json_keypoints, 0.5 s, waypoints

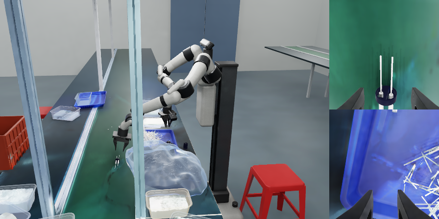R 250 82 92, -1 -1 -100, 96 28 -2, 19. L 549 312 59, 22 0 -98, -98 2 -22, 39. Camera 449 1797 833, -10 -93 -34, -99 10 0
{"right": {"points": [251.7, 83.0, 211.9, 231.1, 76.2, 92.2, 269.0, 87.2, 91.6]}, "left": {"points": [523.0, 312.8, 176.3, 520.2, 313.0, 52.7, 577.9, 311.6, 65.5]}}

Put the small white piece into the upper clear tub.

{"right": {"points": [241.4, 127.9, 202.6, 220.7, 124.4, 82.7, 260.4, 131.4, 82.4]}, "left": {"points": [522.7, 316.7, 175.2, 519.5, 318.0, 51.6, 577.7, 316.6, 64.5]}}
